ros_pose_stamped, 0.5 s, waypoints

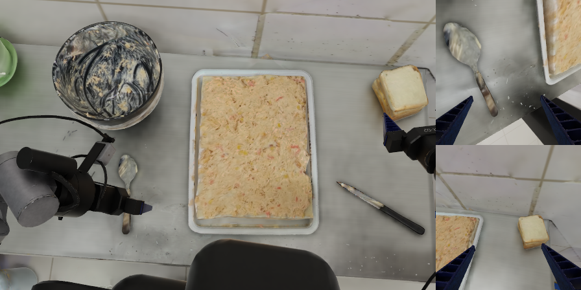R 442 -311 228, 78 23 -58, 27 -96 -3, 103. L 214 226 70, 12 -44 -89, -12 -90 43, 103. Camera 136 22 1001, 24 3 -97, 14 -99 0
right_pose: {position: {x: 0.4416, y: -0.3111, z: 0.2276}, orientation: {x: -0.883, y: -0.112, z: -0.450, w: 0.076}}
right_gripper: {position: 0.1034}
left_pose: {position: {x: 0.2143, y: 0.2262, z: 0.0704}, orientation: {x: 0.971, y: -0.046, z: 0.071, w: 0.224}}
left_gripper: {position: 0.1034}

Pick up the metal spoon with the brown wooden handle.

left_pose: {position: {x: 0.2209, y: 0.2361, z: 0.0537}, orientation: {x: 0.996, y: 0.013, z: 0.042, w: 0.084}}
